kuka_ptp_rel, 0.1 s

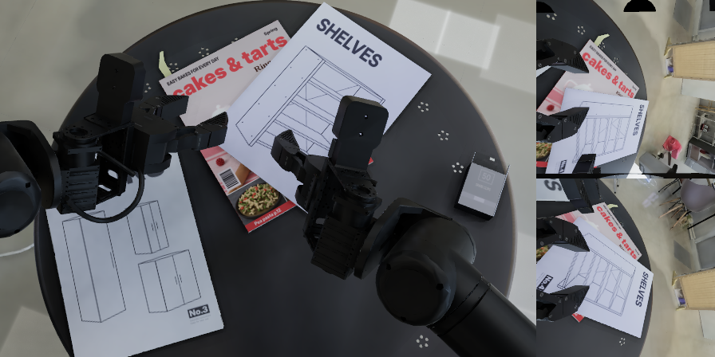R joints -46 -28 65 -97 -97 21 -53, 540 28 68, 60 31 -74, 17 -95 -26, 61. L joints -18 46 -22 -107 75 48 25, 546 189 63, 66 -28 -70, -22 -96 18, 60. Camera 197 -8 941, 30 9 -95, 27 -96 0

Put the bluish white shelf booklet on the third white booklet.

R: PTP_REL {A1 0.58, A2 0.50, A3 -0.59, A4 1.11, A5 1.04, A6 -2.41, A7 -1.90}
R: GRIP(59.8)
L: PTP_REL {A1 -5.05, A2 -2.26, A3 -3.85, A4 5.33, A5 -5.15, A6 -0.44, A7 -6.47}
L: GRIP(60.5)
